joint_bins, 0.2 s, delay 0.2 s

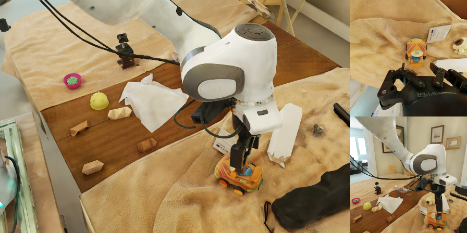R joints -14 25 -10 -111 -2 142 36, 594 -262 108, 6 -11 -99, 83 56 -1, 85. Camera 223 -638 777, 30 63 -72, 90 -43 0

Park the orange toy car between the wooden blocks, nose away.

127 135 128 130 129 133 128 245
